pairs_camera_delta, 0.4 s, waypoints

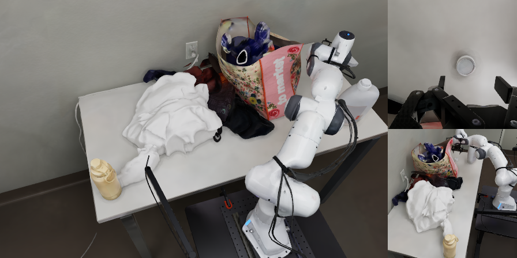R 701 -254 1682, 7 47 88, 37 80 -46, 78. Camera 1329, 0 -58 -81

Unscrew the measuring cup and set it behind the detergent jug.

position x=+0 y=+0 z=+1 rotation rx=+0.1 ry=+0.1 rz=+0.1 grip=-1
